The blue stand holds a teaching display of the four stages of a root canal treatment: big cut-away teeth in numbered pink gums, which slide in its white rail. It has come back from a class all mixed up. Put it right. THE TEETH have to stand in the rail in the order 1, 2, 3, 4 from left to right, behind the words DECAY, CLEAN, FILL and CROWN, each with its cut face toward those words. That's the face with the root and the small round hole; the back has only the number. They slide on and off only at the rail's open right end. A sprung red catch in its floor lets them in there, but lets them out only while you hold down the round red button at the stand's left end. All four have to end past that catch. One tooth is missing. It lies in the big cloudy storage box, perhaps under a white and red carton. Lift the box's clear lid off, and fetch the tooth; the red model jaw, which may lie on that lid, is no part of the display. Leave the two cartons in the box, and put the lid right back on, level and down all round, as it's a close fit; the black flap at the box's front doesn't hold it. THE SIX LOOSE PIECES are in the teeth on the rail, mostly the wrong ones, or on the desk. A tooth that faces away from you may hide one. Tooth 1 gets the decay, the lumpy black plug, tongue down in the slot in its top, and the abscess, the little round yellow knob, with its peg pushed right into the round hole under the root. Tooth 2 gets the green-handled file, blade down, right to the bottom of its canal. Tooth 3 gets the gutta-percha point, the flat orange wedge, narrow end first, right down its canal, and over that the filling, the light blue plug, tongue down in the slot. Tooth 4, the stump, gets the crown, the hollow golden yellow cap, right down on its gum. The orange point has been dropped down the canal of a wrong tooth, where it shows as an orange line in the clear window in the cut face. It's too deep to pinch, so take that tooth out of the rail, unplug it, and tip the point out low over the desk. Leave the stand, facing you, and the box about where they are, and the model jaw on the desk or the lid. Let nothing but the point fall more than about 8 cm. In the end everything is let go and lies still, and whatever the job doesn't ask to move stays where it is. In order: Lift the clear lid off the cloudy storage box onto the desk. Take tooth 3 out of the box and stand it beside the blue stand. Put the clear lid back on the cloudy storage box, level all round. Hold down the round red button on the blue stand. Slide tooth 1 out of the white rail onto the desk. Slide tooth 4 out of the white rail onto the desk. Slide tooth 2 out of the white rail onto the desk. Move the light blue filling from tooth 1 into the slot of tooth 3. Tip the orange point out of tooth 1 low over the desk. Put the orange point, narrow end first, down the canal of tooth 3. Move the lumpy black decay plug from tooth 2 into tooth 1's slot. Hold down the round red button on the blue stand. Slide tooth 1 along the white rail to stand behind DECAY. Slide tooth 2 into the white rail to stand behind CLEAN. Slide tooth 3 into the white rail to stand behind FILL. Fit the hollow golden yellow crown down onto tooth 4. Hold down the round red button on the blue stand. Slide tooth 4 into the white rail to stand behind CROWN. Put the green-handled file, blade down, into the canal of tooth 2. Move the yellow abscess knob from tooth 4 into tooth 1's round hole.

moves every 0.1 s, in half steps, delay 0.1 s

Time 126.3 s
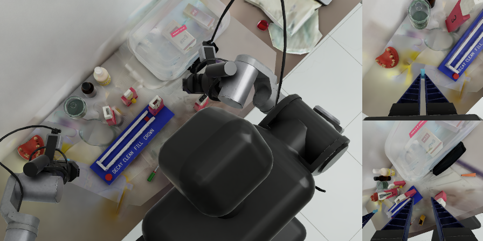C579 R508831341461589523592540501046e586792299 L411844283502594534600501492012e413747203

R539508523477530504494
R542510520476532502494e523488510
R543512518477534501494e530484517
R543512524480532501500
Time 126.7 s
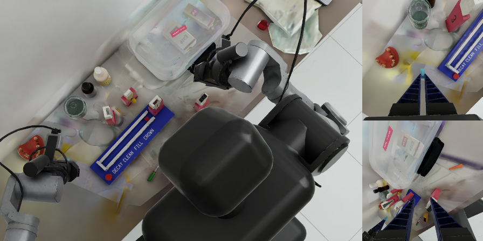C579 R515832345463591518589540477040e589791301 L411844283502594534600501492012e413747203

R542512520477532504500
R543512518476534502500e526484508
R542514517477534501495e532480513
R543516521480532501495
